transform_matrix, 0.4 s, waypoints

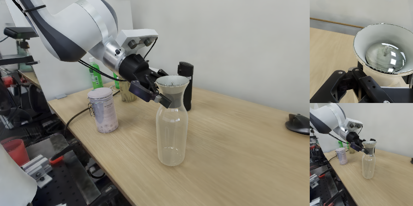R 400 -153 215, 21 -87 -45, -97 -25 3, 58. Camera 122 -401 396, 58 67 -46, 74 -67 -6
matrix: 0.140 -0.968 0.209 0.400 -0.430 -0.250 -0.868 -0.153 0.892 0.032 -0.451 0.215; gripper: 0.058

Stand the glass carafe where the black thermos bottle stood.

matrix: 0.116 -0.967 0.229 0.399 -0.436 -0.256 -0.863 -0.149 0.893 0.000 -0.451 0.205; gripper: 0.019
